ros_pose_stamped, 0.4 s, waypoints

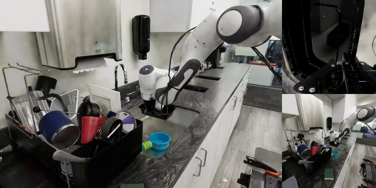R 733 -250 -6, 21 -45 -87, -5 88 -47, 9. Camera 211 556 455, 56 -76 -34, -80 -59 0
pose: {position: {x: 0.7332, y: -0.2505, z: -0.0062}, orientation: {x: -0.049, y: 0.965, z: -0.238, w: 0.095}}
gripper: {position: 0.0086}

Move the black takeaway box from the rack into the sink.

pose: {position: {x: 0.7435, y: -0.2507, z: -0.0709}, orientation: {x: -0.047, y: 0.963, z: -0.240, w: 0.110}}
gripper: {position: 0.0004}
